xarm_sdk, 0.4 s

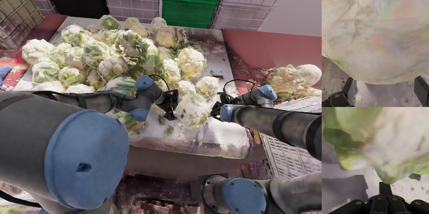R 391 -352 45, 8 55 -83, 99 -14 0, 0. L 420 -155 47, -11 -58 -81, -98 19 0, 74. Camera 70 2 757, 49 -9 -87, -9 -99 5
right.set_servo_cartesian([391.2, -352.2, 45.4, 179.9, -33.9, 81.9])
right.set_gripper_position(0)
left.set_servo_cartesian([420.2, -155.4, 47.2, -179.7, -36.1, -101.0])
left.set_gripper_position(714)

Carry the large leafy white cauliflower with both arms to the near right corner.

right.set_servo_cartesian([392.8, -340.0, 33.3, 179.9, -34.0, 81.9])
left.set_servo_cartesian([418.3, -168.0, 35.3, -179.7, -36.1, -100.9])
left.set_gripper_position(718)
